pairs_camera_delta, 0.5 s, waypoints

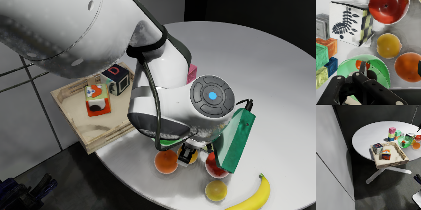R 89 101 751, 2 33 94, -44 85 -29, 80. Camera 746, 0 -69 -73

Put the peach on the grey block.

position x=+0 y=+19 z=+17 rotation rx=+0.8 ry=-4.4 rz=-8.0
